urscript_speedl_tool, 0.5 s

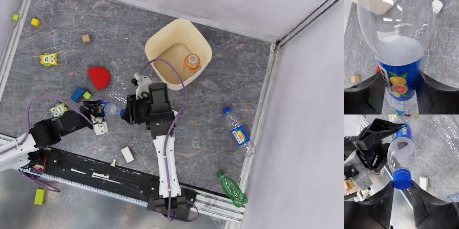R -160 1113 73, -74 64 23, 67 67 31, 29. L -267 1209 102, 74 55 38, 11 46 -88, 45. Camera 1382, 0 100 6, 100 0 0

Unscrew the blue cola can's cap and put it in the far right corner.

speedl(in_tool([-0.001, 0.001, -0.003, 0.01, 0.01, -2.06]), a=5) # right
rq_move(255) # right
speedl(in_tool([-0.001, 0.001, -0.001, 0.01, -0.01, 0.00]), a=5) # left
rq_move(255) # left
